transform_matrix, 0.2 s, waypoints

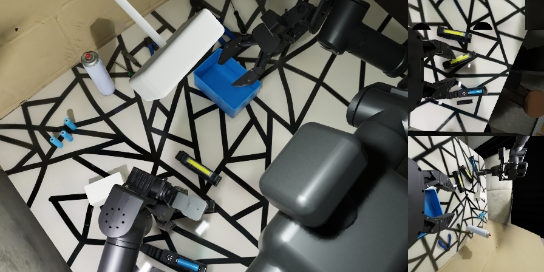R 377 -217 229, 31 76 -57, 93 -37 1, 70. L 256 154 116, -16 -4 -99, -23 97 0, 62. Camera 130 190 1201, 18 -22 -96, -78 -63 0
right matrix: 0.206 0.929 0.306 0.377 0.534 -0.369 0.760 -0.217 0.820 0.007 -0.573 0.229; gripper: 0.070
left matrix: -0.960 -0.226 -0.164 0.256 -0.222 0.974 -0.039 0.154 0.168 -0.001 -0.986 0.116; gripper: 0.062

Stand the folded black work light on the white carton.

right matrix: 0.206 0.930 0.306 0.377 0.534 -0.369 0.761 -0.217 0.820 0.007 -0.572 0.229
left matrix: -0.964 -0.174 -0.201 0.286 -0.171 0.985 -0.032 0.096 0.203 0.003 -0.979 0.102; gripper: 0.067
